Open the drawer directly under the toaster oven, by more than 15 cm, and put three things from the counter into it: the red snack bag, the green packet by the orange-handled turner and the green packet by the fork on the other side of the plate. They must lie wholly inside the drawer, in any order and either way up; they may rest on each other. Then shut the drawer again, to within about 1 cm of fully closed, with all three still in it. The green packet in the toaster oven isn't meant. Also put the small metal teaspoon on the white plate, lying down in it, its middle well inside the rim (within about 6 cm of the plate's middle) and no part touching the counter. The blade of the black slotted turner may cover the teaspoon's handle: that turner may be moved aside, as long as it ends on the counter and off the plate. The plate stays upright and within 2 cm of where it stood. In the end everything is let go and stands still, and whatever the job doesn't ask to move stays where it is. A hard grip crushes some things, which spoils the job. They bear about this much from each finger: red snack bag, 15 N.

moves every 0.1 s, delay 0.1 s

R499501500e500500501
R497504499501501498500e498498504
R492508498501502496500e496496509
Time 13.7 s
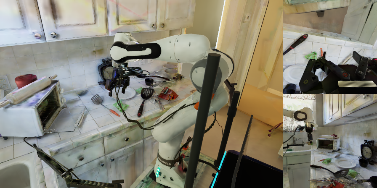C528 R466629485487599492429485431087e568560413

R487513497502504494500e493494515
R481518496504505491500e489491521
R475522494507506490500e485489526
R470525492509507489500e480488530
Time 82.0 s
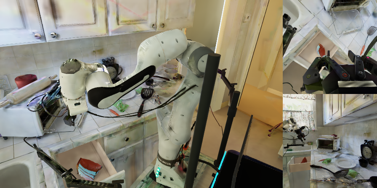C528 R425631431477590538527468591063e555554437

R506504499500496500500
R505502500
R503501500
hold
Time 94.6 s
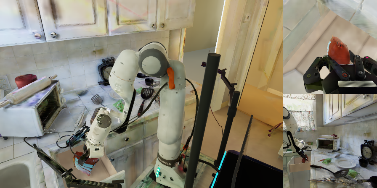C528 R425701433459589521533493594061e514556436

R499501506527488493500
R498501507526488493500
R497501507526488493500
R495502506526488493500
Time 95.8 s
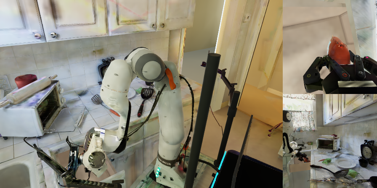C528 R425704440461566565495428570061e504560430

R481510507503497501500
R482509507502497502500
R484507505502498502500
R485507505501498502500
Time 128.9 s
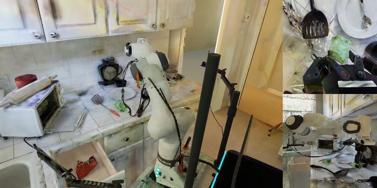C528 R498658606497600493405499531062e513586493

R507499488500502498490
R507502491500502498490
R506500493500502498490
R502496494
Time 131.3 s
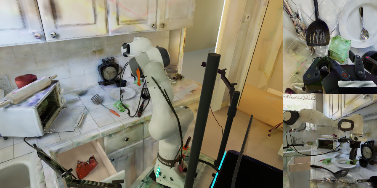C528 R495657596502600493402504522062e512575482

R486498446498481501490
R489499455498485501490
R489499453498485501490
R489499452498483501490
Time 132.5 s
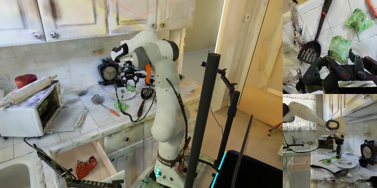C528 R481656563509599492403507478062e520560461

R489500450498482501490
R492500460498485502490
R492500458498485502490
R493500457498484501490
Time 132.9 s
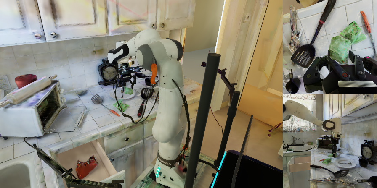C528 R476655552511599491407508464062e524557455

R491500452498482501490
R493500461499486501490
R493500459499485501490
R494501457498484501490
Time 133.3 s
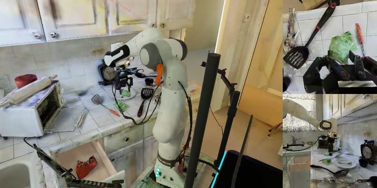C528 R472655542514599493413509452062e528555450

R492502452498482501490
R495502462498486502490
R495502460498485501490
R496502458498484501490
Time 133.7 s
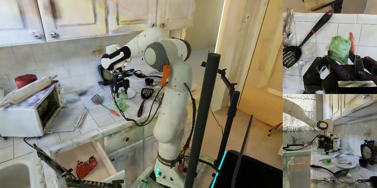C528 R468655530516599494421509440062e532554446

R494503453497482501490
R496503462497486501490
R497503461497485501490
R498503459498484501490
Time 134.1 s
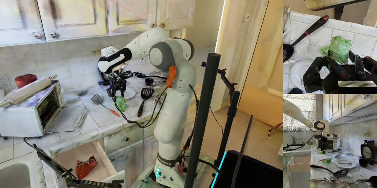C528 R464655519517598495430509429062e535553443

R496504453497482500490
R498503462498485501490
R498504460497485501490
R499504459497484500490
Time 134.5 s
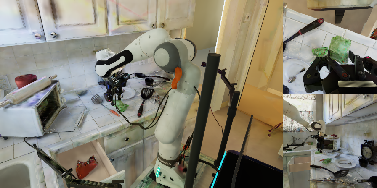C528 R461656508519598497442509419062e538553440

R498505454497482500490
R500504463497486500490
R500505461497485500490
R501505460497484500490
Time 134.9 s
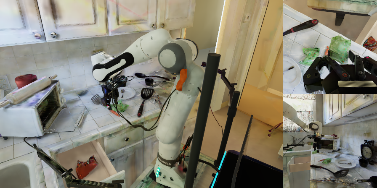C528 R458657497521598499454508412062e541552437

R499506454497482500490
R501505463497486500490
R501506462497485500490
R501506460497484500490
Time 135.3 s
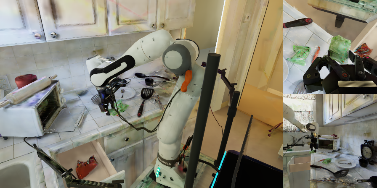C528 R456659485522598501467508406062e543552435

R500507455497482500490
R501506463497486501490
R500506461496486501490
R500507459496485501490
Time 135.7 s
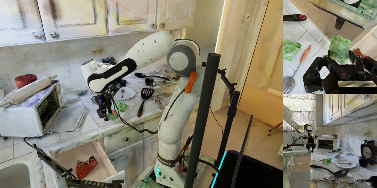C528 R454660474523597504482509402062e545552434

R499508453495483500490
R500507461495486501490
R499507458494486501490
R499507456494485501490
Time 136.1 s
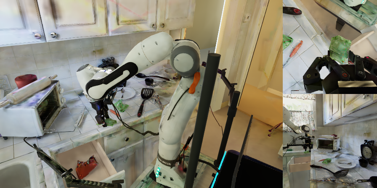C528 R453662463524597508497509400062e546552433

R498507450493484500490
R499506458494487500490
R499506457494487500490
R498507456493485500490
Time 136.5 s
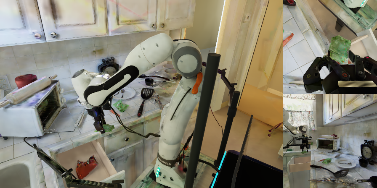C528 R451664450523597511513508401062e546552432

R497509451493484499490
R498508460493487499490
R498510459493487499490
R496512457493486498490
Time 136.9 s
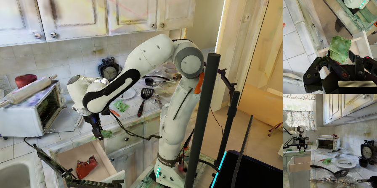C528 R450665440522597513525507404062e545552431

R495515452493484498490
R497513460494487498490
R496518460494488497490
R496521461494487497490
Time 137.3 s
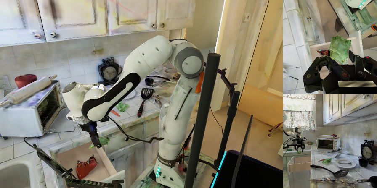C528 R448668429521597515539506408062e543552431

R495526457493486497490
R496521466494490497490
R498529473494492497490
R498536479494494497490
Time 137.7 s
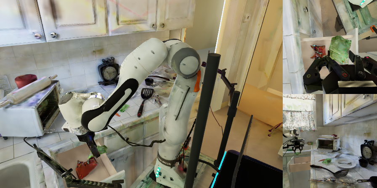C528 R447675419520597517550505414062e536552430

R498542481494495497490
R501548486495497497490
R503552491496498497490
R503552495497499497490
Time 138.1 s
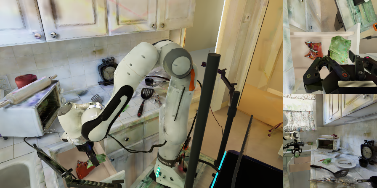C528 R446686415520597515554502416062e528553429

R503553499498500498490
R503553501
R503552502
R503551504
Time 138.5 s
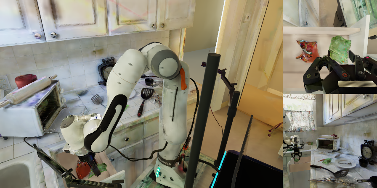C528 R447703413520597514555500417062e515556428

R502547505
R501541506
R501535507500503499490
R500528508
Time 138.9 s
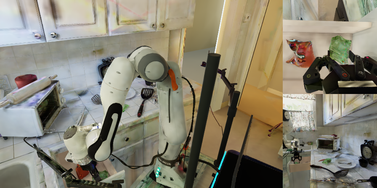C528 R447713413520597513556500417062e507559428

R499523508
R499519508
R498516508
R498514508
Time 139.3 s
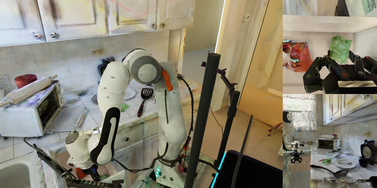C528 R448718413520597513555499417062e502561428

R498514508
R498512509
R498511509
R498511509
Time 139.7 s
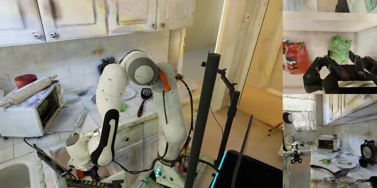C528 R448721413520597513555499417062e499562428

R498509508501502499521
R498507508501502499521
R498505508501502499521
R499504509501502499513
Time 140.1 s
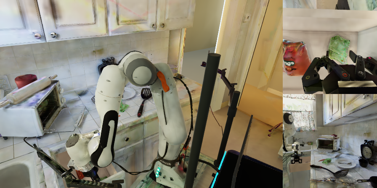C528 R447722413521597513555499417079e498563428

R499504508
R501504506
R500503504
R500501502
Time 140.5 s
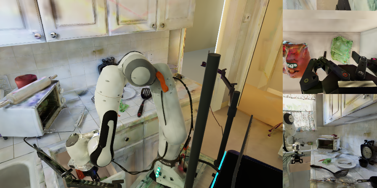C528 R447723415521597513554499416083e497564428

hold
hold
hold
hold
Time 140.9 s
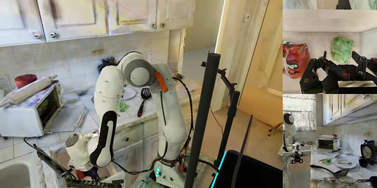C528 R447723415521597513554499416083e497564428

hold
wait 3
R501478500500500500505
R501457500500500500505
R501437500
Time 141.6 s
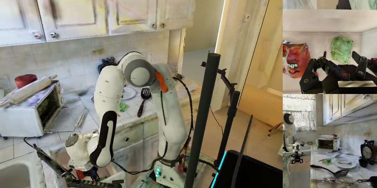C528 R446721415522597514553500416088e500562428

R502423499
R503418501499500500500
R503418504499501500500
R503421507498502500500
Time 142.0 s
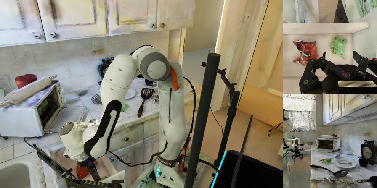C528 R445700415521597514552501415088e515556429

R502424509498502500500
R504429517498504501500
R506433525498506501500
R510443538498510502500
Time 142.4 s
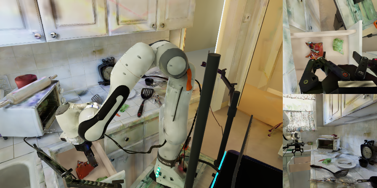C528 R444679419521597514548503412088e531553430

R514451548497513503500
R517465551497513503500
R519475549497513503500
R520484543497512503500
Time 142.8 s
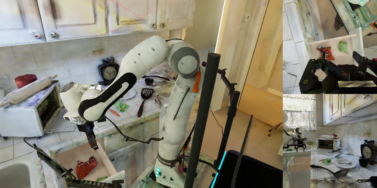C528 R445666434519597511534504406088e542552431

R521490542498511503500
R521493542498511503500
R520494542499510503500
R520494544499510503500
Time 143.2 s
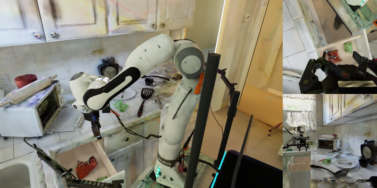C528 R450663448518598506519503402088e549553432

R520493547500511503500
R519494546501510503500
R519494547501510503500
R519494547501510503500
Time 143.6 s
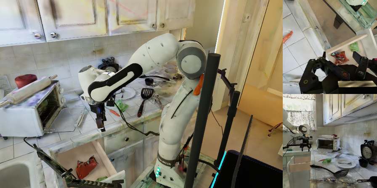C528 R453661461516599504506503400088e552553432

R518494546501510503500
R517495547501510504500
R516495548501511504500
R513495547502510504500
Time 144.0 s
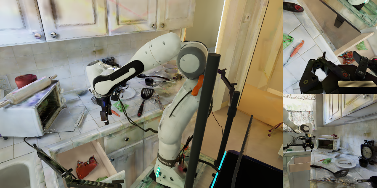C528 R458660473515599501494502400088e553553431

R510495549502510504500
R508495551502510505500
R507495550502510504500
R506497552502511504500
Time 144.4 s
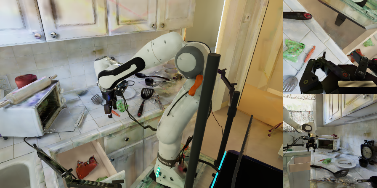C528 R461659486511599500481502402088e554554432

R505499554502511503500
R504500553502511503500
R503501554502511502500
R503502555502511502500
